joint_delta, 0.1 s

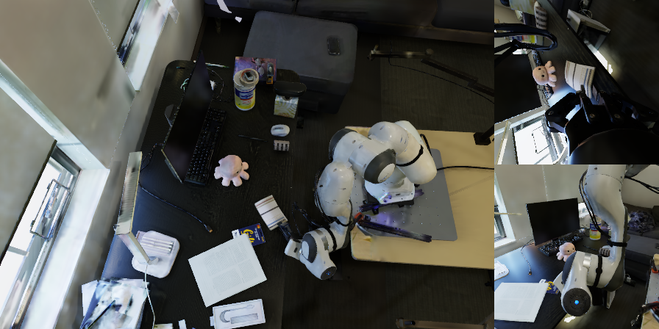R joints 18 43 28 -122 -82 106 73, 451 212 36, 47 -65 -59, -35 48 -81, 25. Camera 558 627 1514, 4 -44 -90, -100 -6 -1

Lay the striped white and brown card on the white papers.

R505522494515491507507501
